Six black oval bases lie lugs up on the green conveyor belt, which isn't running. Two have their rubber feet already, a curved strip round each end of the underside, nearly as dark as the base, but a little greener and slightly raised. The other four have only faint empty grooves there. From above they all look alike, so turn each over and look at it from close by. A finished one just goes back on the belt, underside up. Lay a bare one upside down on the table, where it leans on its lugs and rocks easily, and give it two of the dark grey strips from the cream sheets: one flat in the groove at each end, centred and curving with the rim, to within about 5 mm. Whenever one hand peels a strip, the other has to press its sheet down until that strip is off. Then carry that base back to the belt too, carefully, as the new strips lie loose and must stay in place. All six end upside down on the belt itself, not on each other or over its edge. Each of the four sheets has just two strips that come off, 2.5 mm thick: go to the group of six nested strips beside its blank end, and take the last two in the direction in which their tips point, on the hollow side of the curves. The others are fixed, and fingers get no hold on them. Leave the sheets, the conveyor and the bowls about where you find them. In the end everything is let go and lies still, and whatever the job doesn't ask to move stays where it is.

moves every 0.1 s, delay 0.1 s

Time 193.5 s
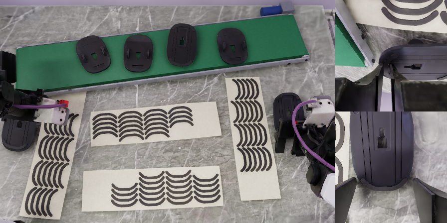C567 R586712329495560580600499507086 L408706341507596526487527405011

L500497502
L499497503
L500497503
L500498502
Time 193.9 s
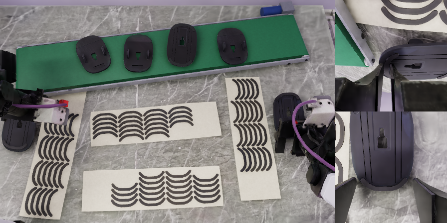C567 R586712329495560580600499507086 L408705341507596526487527405011

hold
hold
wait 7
L500500500501500500489
L500500500501500500489
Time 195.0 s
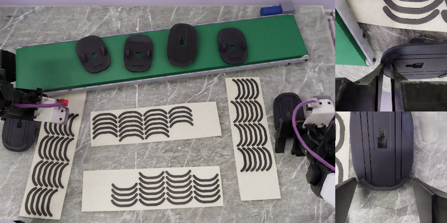C567 R586712329495560580600499507086 L408705341507596527487527405008

L500500500501500500495
hold
hold
hold
hold
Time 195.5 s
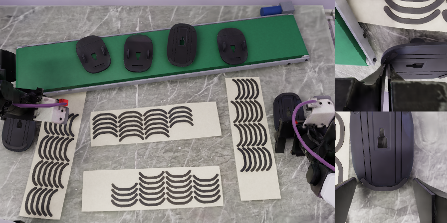C567 R586712329495560580600499507086 L408705342507596527487528405004

hold
hold
L500500498
L500499498
